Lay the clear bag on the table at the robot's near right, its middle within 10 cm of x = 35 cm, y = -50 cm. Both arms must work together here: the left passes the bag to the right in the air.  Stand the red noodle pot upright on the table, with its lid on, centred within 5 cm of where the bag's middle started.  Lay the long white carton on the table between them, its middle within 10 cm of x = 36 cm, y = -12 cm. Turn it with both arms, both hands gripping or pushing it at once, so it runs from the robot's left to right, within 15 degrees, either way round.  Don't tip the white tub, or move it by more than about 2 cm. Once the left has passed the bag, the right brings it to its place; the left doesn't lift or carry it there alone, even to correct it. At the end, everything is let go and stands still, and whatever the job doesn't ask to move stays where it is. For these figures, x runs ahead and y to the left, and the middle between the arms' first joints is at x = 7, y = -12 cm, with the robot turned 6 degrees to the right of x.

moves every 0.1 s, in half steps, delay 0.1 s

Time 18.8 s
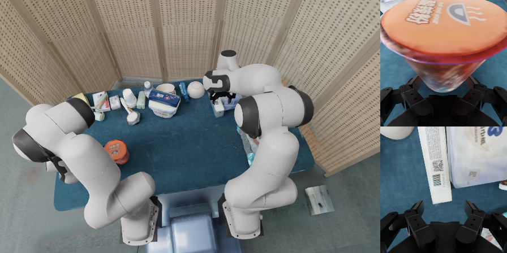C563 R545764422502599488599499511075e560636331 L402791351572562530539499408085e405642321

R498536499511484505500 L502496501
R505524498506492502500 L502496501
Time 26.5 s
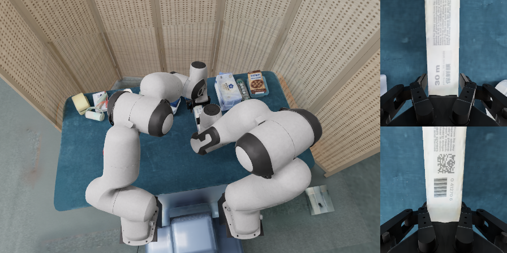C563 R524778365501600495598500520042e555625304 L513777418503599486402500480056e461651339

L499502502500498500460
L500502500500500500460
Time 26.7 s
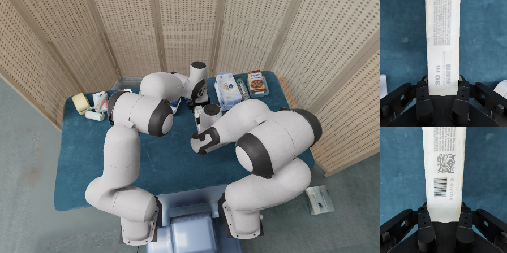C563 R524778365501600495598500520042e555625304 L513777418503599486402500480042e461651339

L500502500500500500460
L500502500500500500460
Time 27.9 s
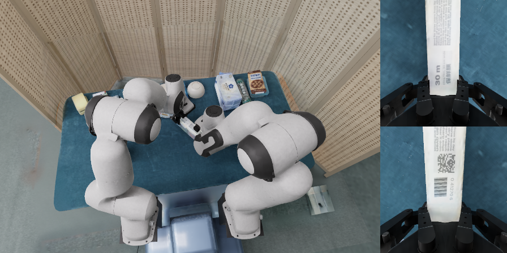C563 R529778364504600496568500574042e556625302 L489778400510599489433499426040e453637325

R498502510500456500490 L453496443503458499490
R494504513500456500490 L454498441502456501490
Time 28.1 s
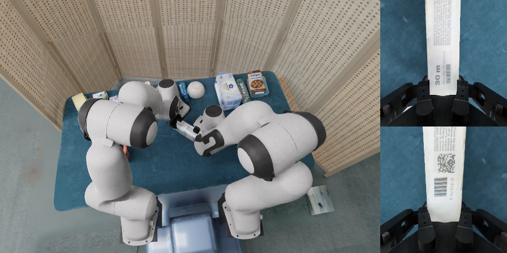C563 R529778365504600497554500584042e556625303 L483778394512599492446500416040e451634320

R492504514500456500490 L456498440500456500490
R488504517500456500490 L459498439502456501490
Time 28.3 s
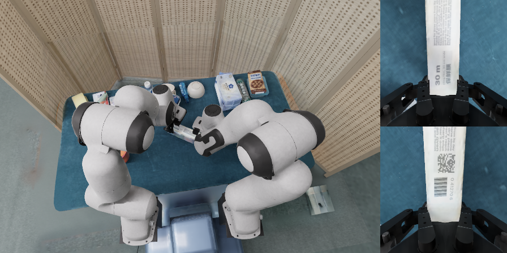C563 R528778366505600498540500592042e556625304 L478778388513599494460499408040e449631316

R485502515498456499490 L462498436501456498490
R481502518498456499490 L464498437503456499490
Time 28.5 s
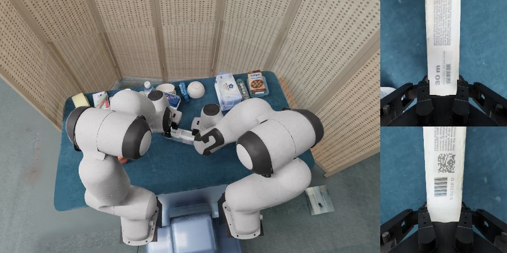C563 R527778368505600499524500597042e556626305 L474778381514599496476499403040e448629311

R479504517498460499490 L471498442502460501490
R480506515500464500490 L477498447502464501490
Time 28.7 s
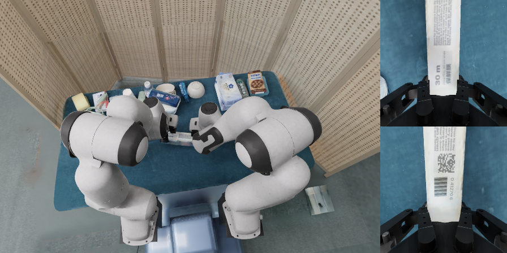C563 R524777370505600500508500600042e555626307 L470778375514599498492500400040e447627306

R486514512500474500490 L486506461500474500490
R492520509500480500490 L492512473501482498490
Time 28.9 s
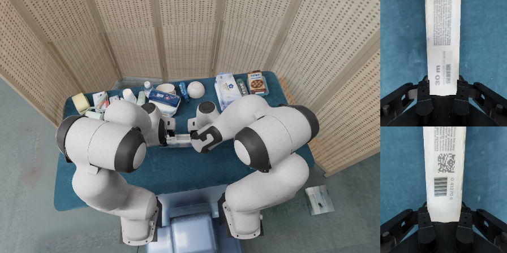C563 R522778372505600501496500600042e555627309 L468778370514599500505500400040e446626303

R497528507498488499490 L499520487500490500490
R501528507498492499490 L503522493500494500490
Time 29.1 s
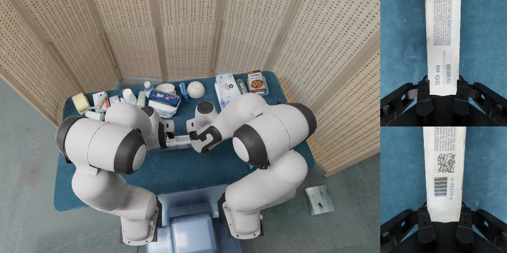C563 R521779373505600501490500599042e554627311 L467780367514599501511500401040e447626302

R505524504 L503516499500498500490
R502516505 L503512499
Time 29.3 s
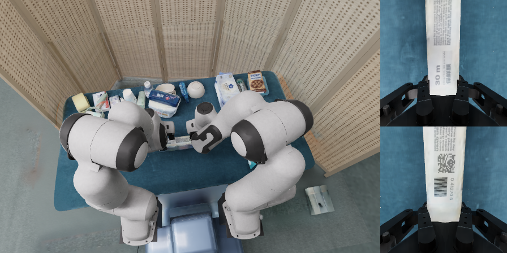C563 R521782373505600501488500599042e554628314 L467781367514599501513500401040e447627304

R502510501 L501510498
R502506501 L501510498
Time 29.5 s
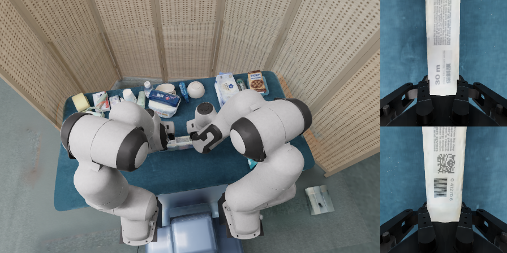C563 R521783374505600501487500599042e553629316 L468782367514599502513500401040e448627304

R500504500 L501510498
R500504500 L501510498
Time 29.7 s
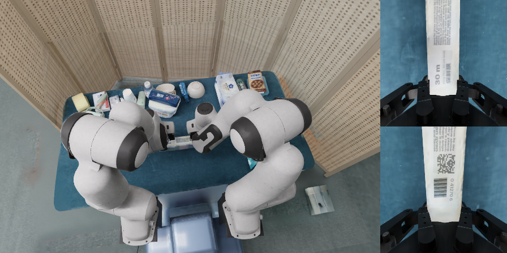C563 R521783374505600500487500599042e553629316 L468782367514599502513500401040e448627305

R500504500 L501510498
L501510498
L499510497
L499510497
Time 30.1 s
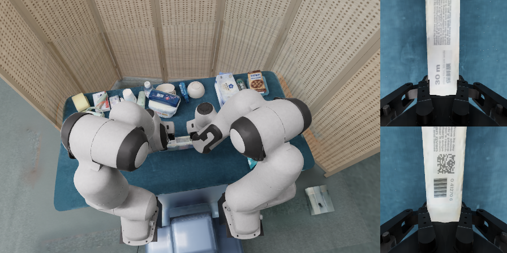C563 R521783374505600501487500599042e553629316 L468782367514599502513500401040e448627305

L499510497
L499510497
L499510497
L499510497
L499510497
R500502500500498500535 L499508497500500500537
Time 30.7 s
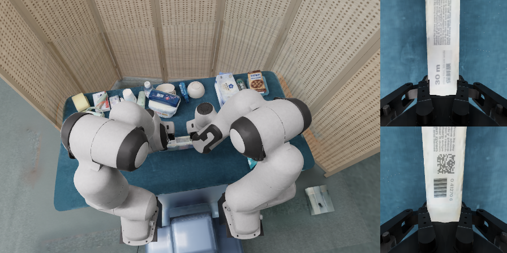C563 R521783374505600501487500599042e553629316 L468782367514599502513500401040e448627305

R500500500500498500535 L499506497500500500537
R501468498500498500535 L499474497500500500537
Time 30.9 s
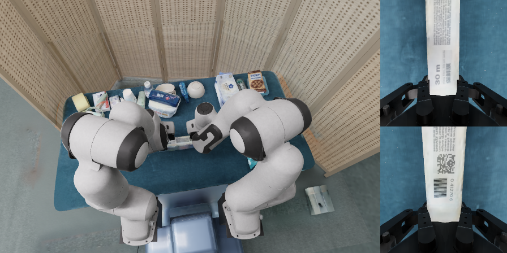C563 R521783374505600501487500599046e553629316 L468782366515599502513500401044e448627305

R501434498500500500527 L502436501500500500528
R502404496500500500519 L501406498500500500519
